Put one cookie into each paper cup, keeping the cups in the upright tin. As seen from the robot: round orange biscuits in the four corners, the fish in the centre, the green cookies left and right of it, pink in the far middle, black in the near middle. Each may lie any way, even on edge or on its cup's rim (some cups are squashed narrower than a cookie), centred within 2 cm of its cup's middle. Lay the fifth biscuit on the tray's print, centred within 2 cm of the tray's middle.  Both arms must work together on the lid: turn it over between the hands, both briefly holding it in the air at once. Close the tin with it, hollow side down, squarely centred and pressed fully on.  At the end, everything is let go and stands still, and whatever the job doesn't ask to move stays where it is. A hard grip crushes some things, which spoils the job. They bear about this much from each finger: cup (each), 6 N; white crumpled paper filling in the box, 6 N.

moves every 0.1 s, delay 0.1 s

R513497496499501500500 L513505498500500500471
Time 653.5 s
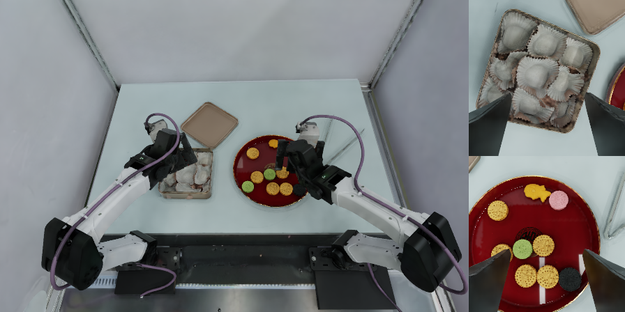C559 R540703369499554584600506498085 L446706369496573568593477530085

R526493493497502499500 L526510496500500500471
R538490490496503499500 L537514495499503500479
R543488488494503499500 L540515496499504501500
R541490486492502498500 L537512499499509501500
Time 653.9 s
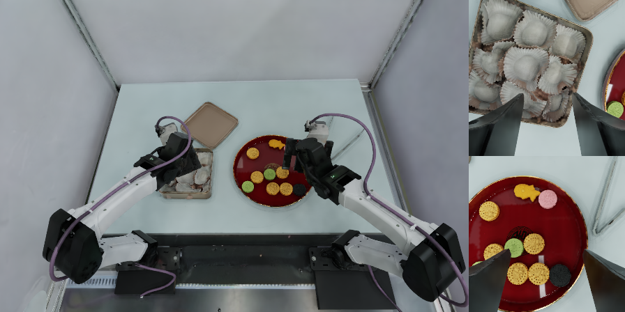C559 R548700368502556583600507493085 L454710367499575566594479526056

R539492485491501498500 L537508502500513501500
R537490485491500498500 L537503504500518501500
R537488485491500498500 L540501505500522500500
R536487485490500498500 L541497505499526500500
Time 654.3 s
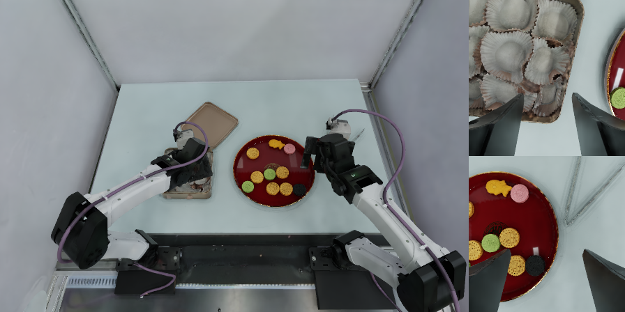C559 R562698364507562578599505486085 L462717363503580560598485515056

R535487485490500499500 L542495506500528500500
R535489484489500499500 L542494506500529500500
R535490483489500499500 L542495504500529501500
R535489484489499499500 L541496503500530502500
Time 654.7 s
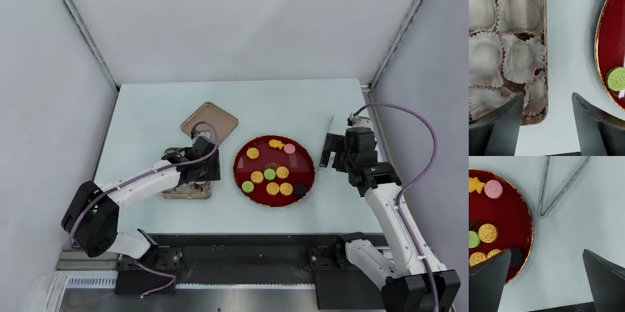C559 R575694360512569571598504479085 L471720363513584553599488493056

R534490485489498500500 L540497503500530502500
R534490486490498500500 L539497503500530502500
R533492486490498501500 L539498502500530503500
R532491486491497501500 L539498501500530503500
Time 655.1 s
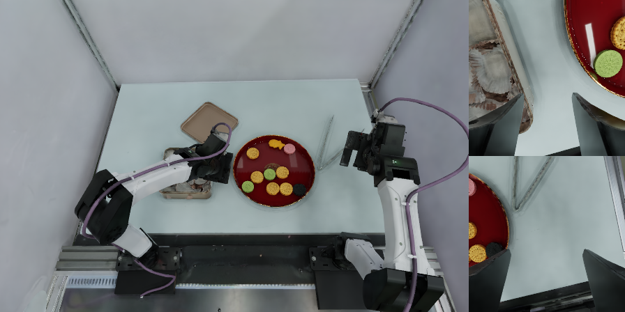C559 R589690356517575564596501473085 L479723362522587544595492469056

R532489487492497501500 L538499499500530504500
R533488487493496501500 L537501497500530504500
R532487488494495500500 L536503495500529505500
R520492492496494501500 L528500496500522503500
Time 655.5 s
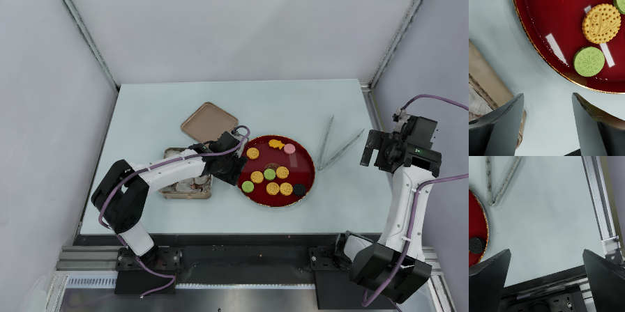C559 R602688352519581556595500469085 L489725362528589536584496446056

R506496496498493501500 L528502496500521503500
R496498499500493501500 L527502497501520503500
R494497501501495501500 L529503497501520503500
R496496502501497500500 L527504496501516502500
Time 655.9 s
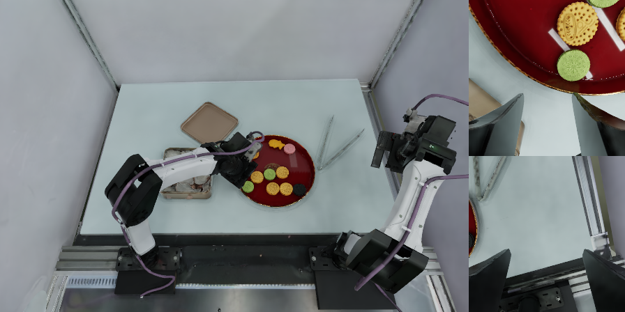C559 R606687350517583553596499471085 L495728361530591530573499431056

R497496502 L523503496501512501500
R497496502 L520501498501508500500
R498496502 L519499500501507499500
R498497502 L519499501501506498500
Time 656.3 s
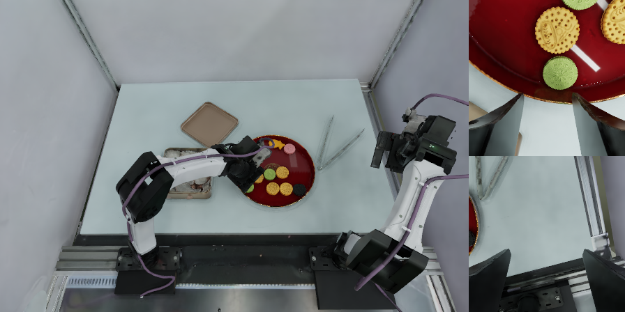C559 R606687350516583554596499472085 L499731360529592526566501425056

R499498501 L518498501501505498500
L519498500501505498500
L520497500502505497500
L518496501502505497500
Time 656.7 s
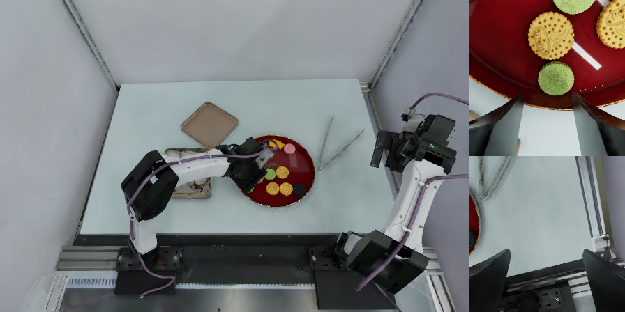C559 R605686350516582554596500473085 L501733359529592525564501423056

L515495502502504497500
L514493503502503497500
L514493503502503496500
L514492503502503496500
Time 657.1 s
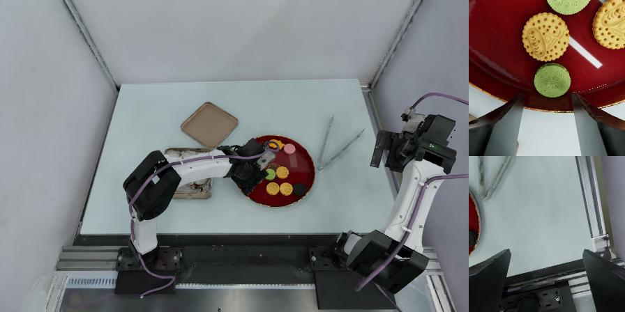C559 R605686350516582554596500473085 L502734359529593524563501423056

L514493503502503496500
L513493503502503497500
L510495502502502498500
L505498501
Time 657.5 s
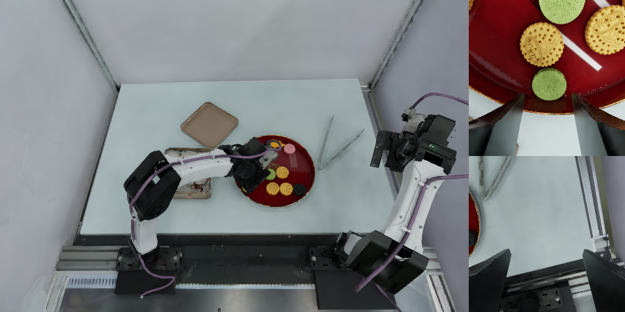C559 R605686350516582555596499473085 L504732359531592525562501421056

hold
hold
hold
hold
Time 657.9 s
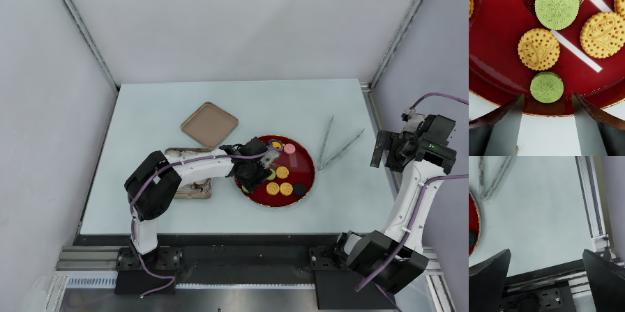C559 R605686350516582555596499473085 L506732359532591526561501421056

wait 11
L498506500
L498511500499500500500
L497514500
L496514500
L496512500
L498511500
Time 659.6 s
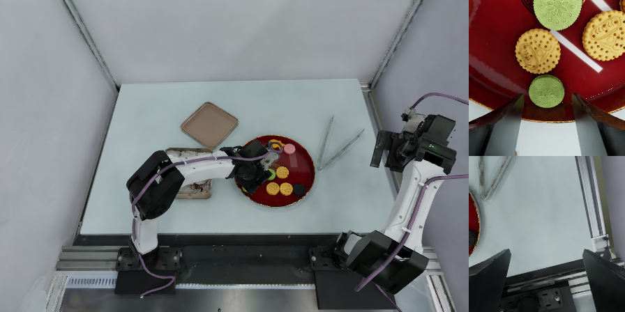C559 R605686350516582555596499473085 L505735359532591525561501421056

L498511500
L498512500
L497510500
L498506500
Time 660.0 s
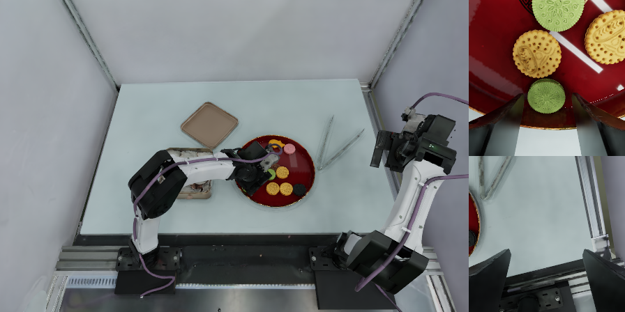C559 R605686350516582555596499473085 L506737359532591525561501421056

L498504500
L498503500
L497503500
L497503499
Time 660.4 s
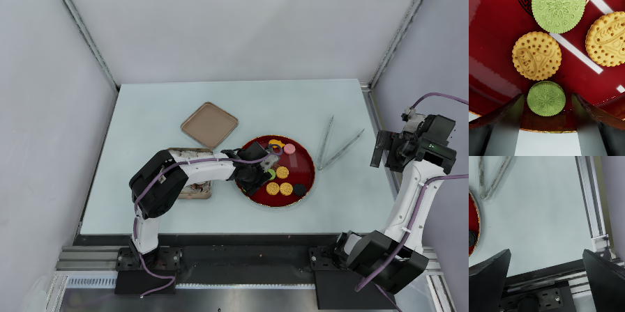C559 R605686350516582555596499473085 L506738360532591526561501421056

L497503499
L498502498
hold
hold
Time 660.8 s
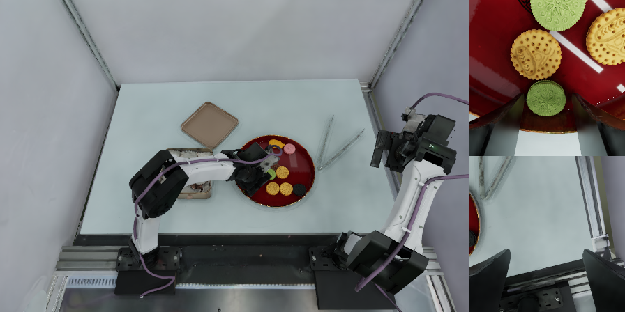C559 R605686350516582555596499473085 L505739359532591525561501420056

hold
L500500500499500500478
L500500500499500500478
L499486500499500500485
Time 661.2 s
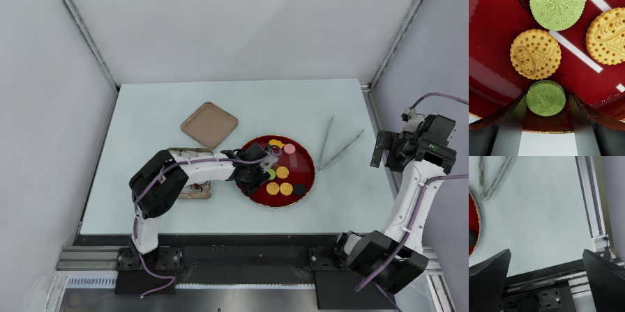C559 R605686350516582555596499473085 L505739359533591525560500420046

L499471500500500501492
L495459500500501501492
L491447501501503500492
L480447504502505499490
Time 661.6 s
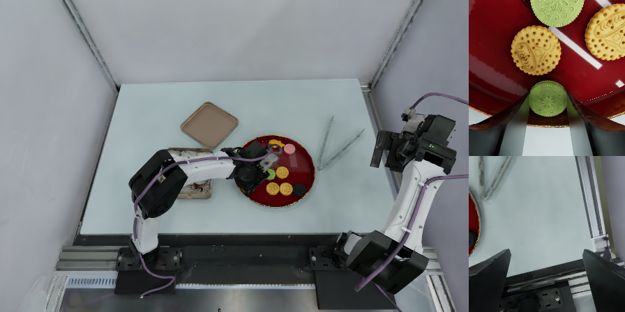C559 R605686350516582555596499473085 L504736359531592523560500420042

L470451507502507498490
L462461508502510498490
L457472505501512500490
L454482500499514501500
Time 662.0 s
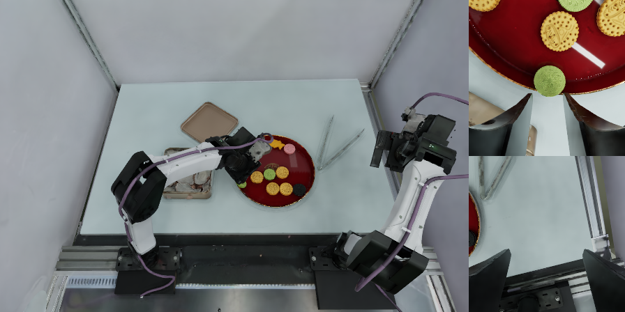C559 R605686350516582555596499473085 L496724363534591524557500418034

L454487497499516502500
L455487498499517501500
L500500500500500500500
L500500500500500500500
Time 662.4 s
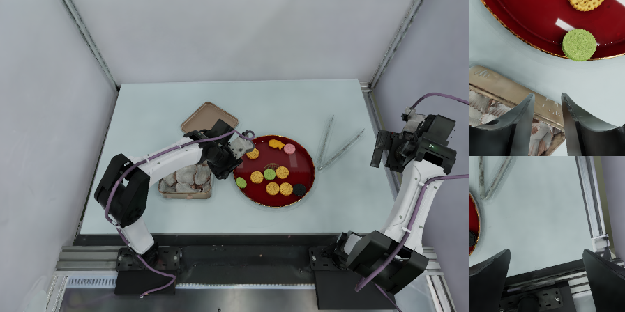C559 R605686350516582555596499473085 L482722366534592520549500413031

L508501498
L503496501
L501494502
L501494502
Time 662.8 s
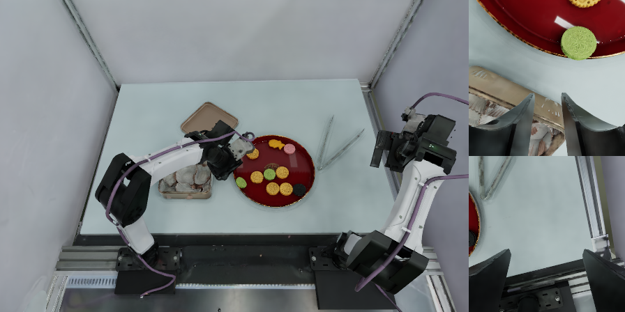C559 R605686350516582555596499473085 L483724365534592518548500412031

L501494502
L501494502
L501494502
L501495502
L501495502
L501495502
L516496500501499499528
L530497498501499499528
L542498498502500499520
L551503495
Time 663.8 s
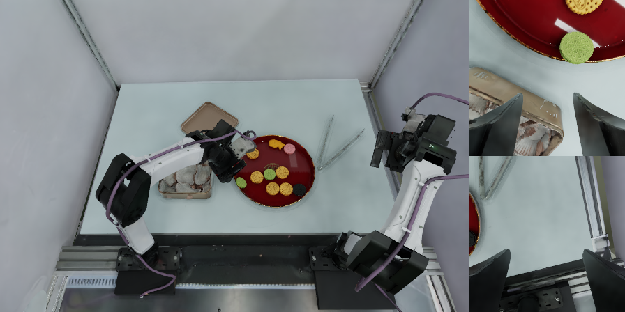C559 R605686350516582555596499473085 L487722365535592520549500413059

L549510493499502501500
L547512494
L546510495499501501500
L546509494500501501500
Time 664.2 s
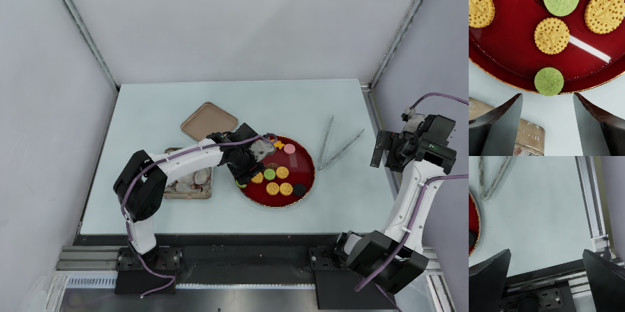C559 R605686350516582555596499473085 L502723363537591519546500411059

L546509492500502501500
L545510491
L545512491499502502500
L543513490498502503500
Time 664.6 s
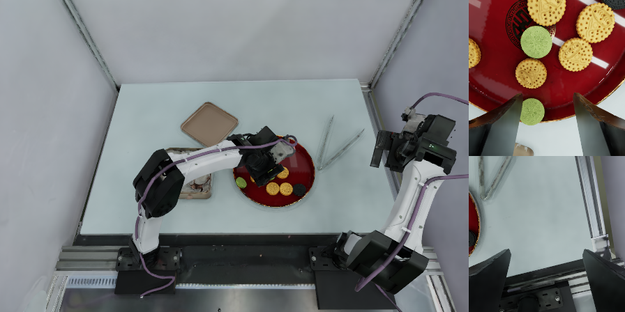C559 R605686350516582555596499473085 L518723361540589520543500410059

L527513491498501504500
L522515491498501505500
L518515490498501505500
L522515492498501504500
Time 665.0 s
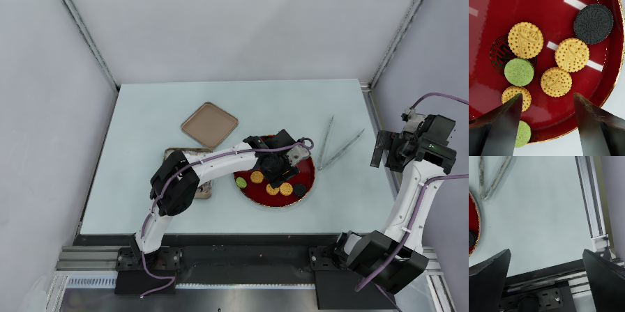C559 R605686350516582555596499473085 L529724360542589519541500409059

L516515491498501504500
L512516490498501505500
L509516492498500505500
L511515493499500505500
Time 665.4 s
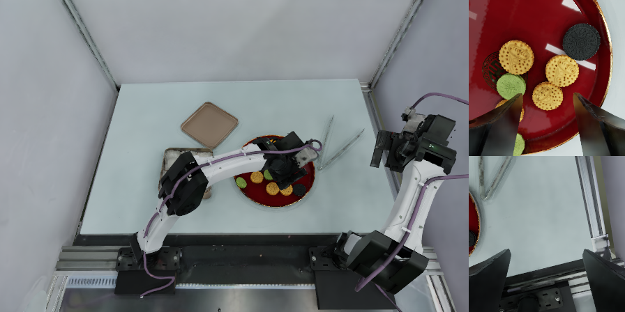C559 R605686350516582555596499473085 L535725359542589518541500409059

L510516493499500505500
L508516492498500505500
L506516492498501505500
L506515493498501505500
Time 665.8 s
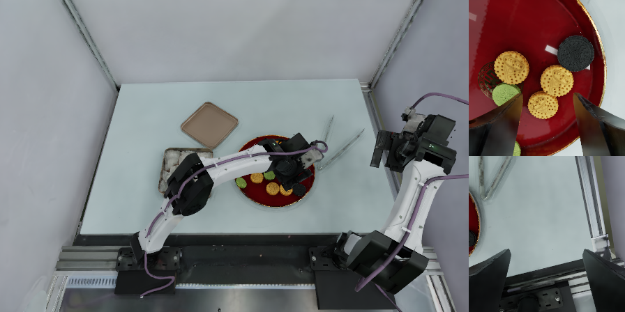C559 R605686350516582555596499473085 L538726359542589518541500409059

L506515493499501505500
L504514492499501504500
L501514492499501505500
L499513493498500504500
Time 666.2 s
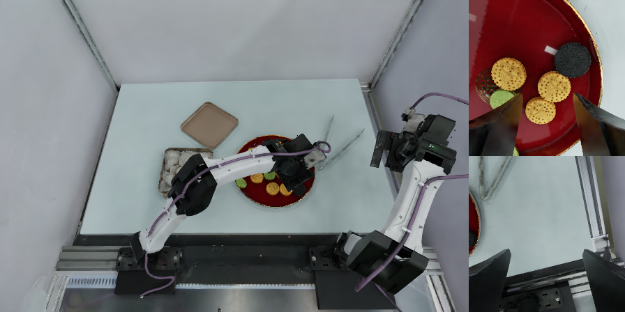C559 R605686350516582555596499473085 L540727359542589518541500409059

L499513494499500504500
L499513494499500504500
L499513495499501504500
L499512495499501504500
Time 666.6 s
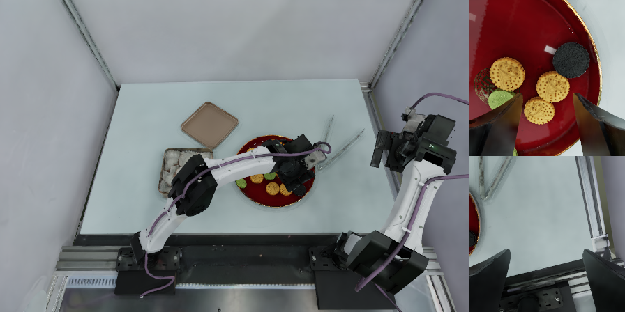C559 R605686350516582555596499473085 L541728358541589518541500409059

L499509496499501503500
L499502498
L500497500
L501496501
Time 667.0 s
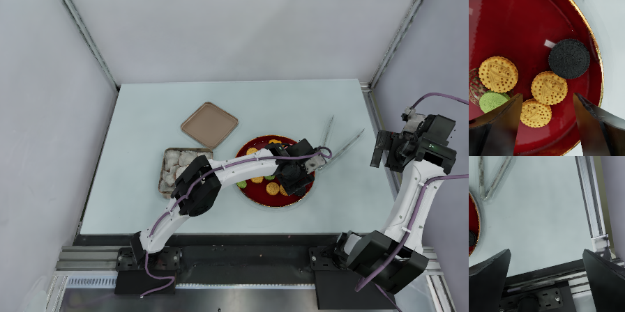C559 R605686350516582555596499473085 L540731357538591517540500408059

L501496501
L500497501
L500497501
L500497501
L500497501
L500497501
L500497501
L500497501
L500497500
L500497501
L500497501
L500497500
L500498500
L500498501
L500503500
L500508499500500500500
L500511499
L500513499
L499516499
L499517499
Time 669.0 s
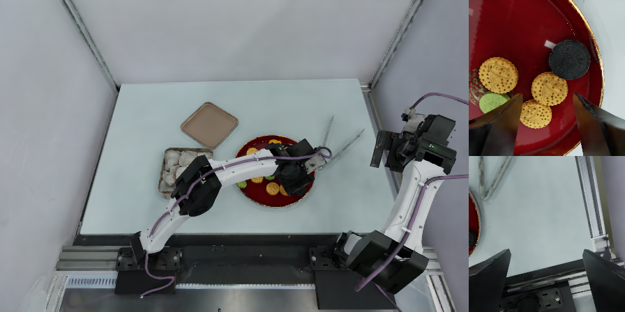C559 R605686350516582555596499473085 L540732357538591517540500408059

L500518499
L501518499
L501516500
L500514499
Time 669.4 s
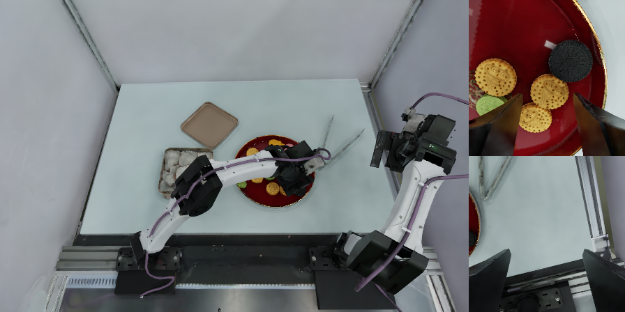C559 R605686350516582555596499473085 L540734357538591517540500408059

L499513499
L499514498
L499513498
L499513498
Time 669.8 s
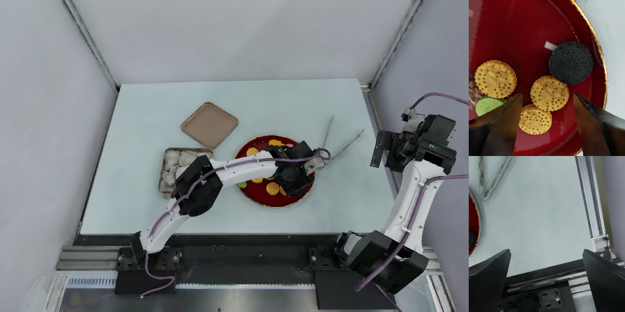C559 R605686350516582555596499473085 L540734357539590517540500408059

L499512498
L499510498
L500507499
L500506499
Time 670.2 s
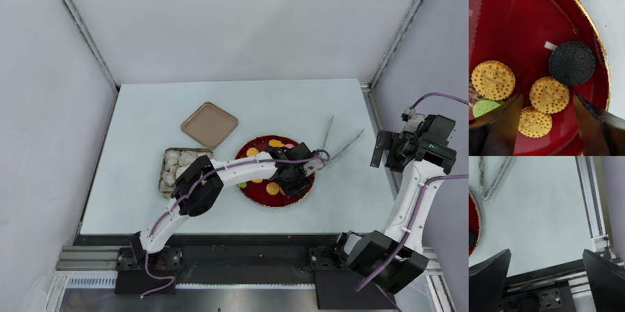C559 R605686350516582555596499473085 L540736357539591517540500408059

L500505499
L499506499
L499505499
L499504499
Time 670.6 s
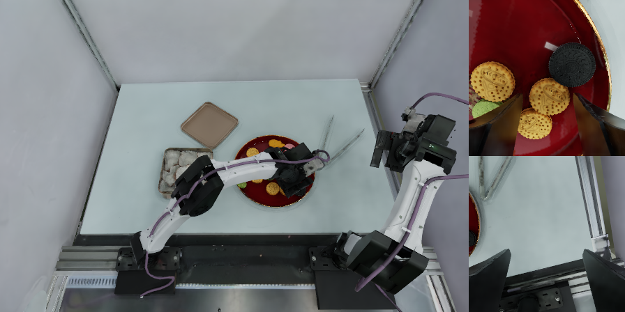C559 R605686350516582555596499473085 L540737357539591517540500408059

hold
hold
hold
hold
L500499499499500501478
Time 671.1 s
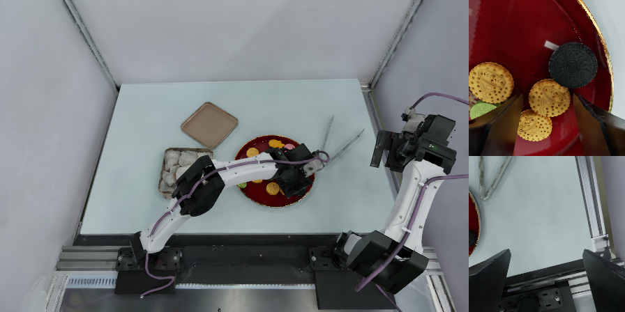C559 R605686350516582555596499473085 L540737357538591517540500408059

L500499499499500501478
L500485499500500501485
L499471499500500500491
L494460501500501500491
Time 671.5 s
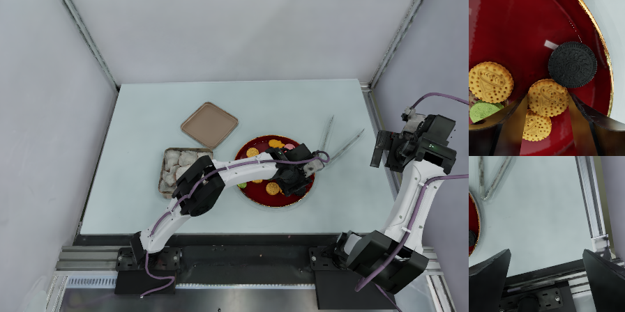C559 R605686350516582555596499473085 L540737356538591517540500408047

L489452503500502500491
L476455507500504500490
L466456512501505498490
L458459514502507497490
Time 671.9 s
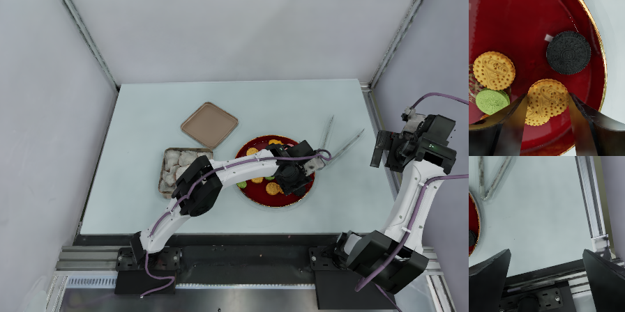C559 R605686350516582555596499473085 L537732356535593515538500408047

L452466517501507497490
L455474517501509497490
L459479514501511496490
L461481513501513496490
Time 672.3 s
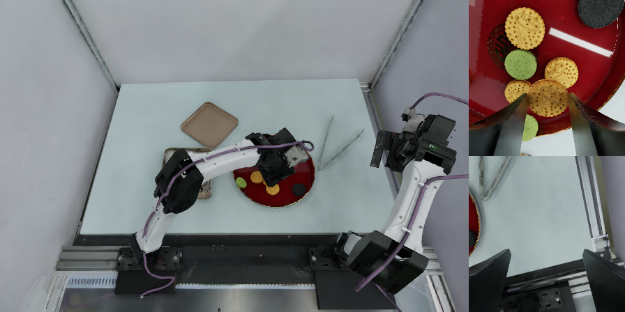C559 R605686350516582555596499473085 L522726361534593513535500406047

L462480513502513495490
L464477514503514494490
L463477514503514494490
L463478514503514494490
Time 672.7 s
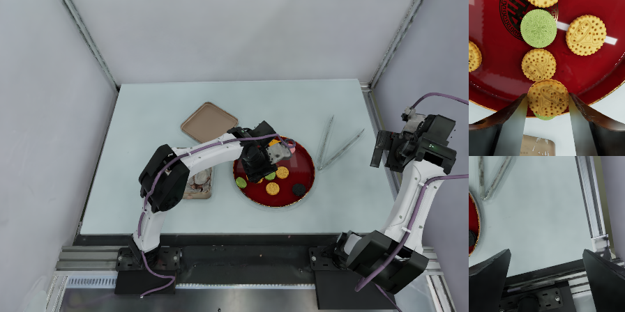C559 R605686350516582555596499473085 L509726365534594509526499404047

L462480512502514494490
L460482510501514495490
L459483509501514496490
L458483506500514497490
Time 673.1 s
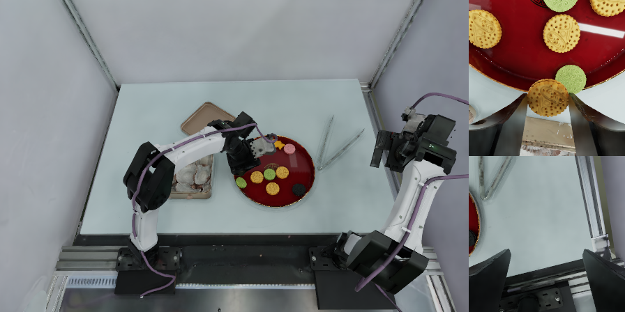C559 R605686350516582555596499473085 L497723370537593507517501402047

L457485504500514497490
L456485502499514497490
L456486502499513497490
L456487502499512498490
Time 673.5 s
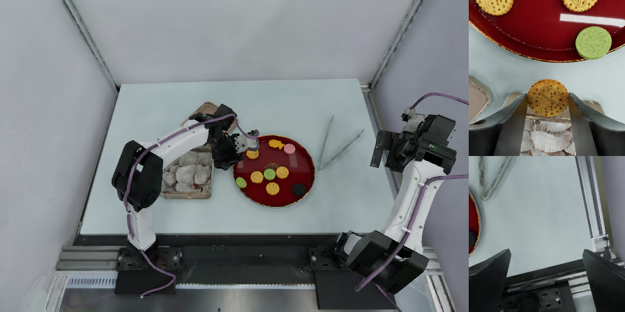C559 R605686350516582555596499473085 L484722375538592505509501400047

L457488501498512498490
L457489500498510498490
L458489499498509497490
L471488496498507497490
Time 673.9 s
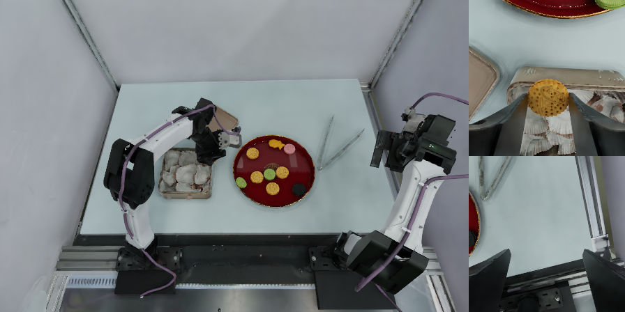C559 R605686350516582555596499473085 L470721380537593502502501400047

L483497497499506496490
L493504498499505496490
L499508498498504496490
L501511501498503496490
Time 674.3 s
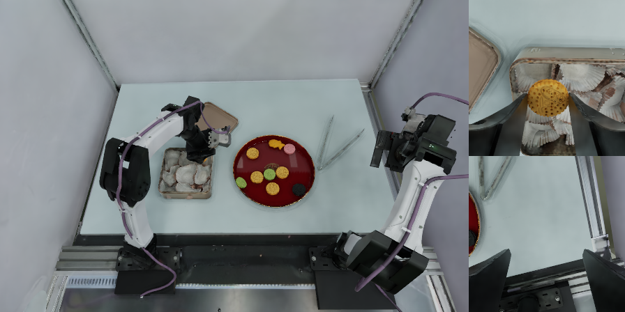C559 R605686350516582555596499473085 L463722382537593501499501400047

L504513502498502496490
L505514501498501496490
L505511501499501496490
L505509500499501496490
